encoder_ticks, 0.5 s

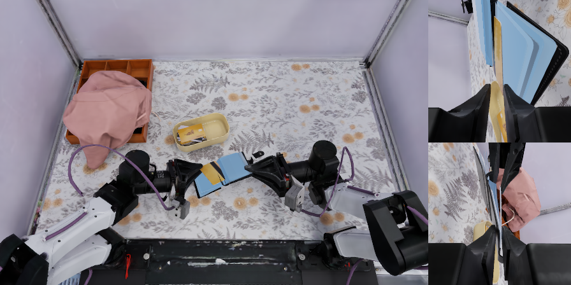R joints 18 74 15 53 -83 -72, 191 -73 174, -18 98 -1, 39 8 92, 8. L joints -34 53 18 14 44 78, 203 67 155, 19 -95 -26, -47 15 -87, 16. Camera -173 8 964, 50 2 -87, 1 -100 -2
2251,2890,2223,2648,1105,1228,8,1666,2652,2251,2212,2550,2935,16

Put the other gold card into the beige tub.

2258,2887,2221,2646,1102,1232,0,1653,2649,2269,2201,2554,2925,0
